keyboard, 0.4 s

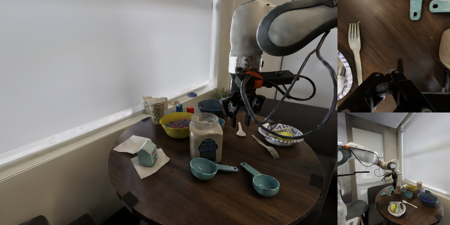R 219 269 507, 0 100 -3, -100 0 -9, 45. Camera 393, -3 38 92, 100 8 0

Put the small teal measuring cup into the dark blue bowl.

> a3 f4 s47 q1
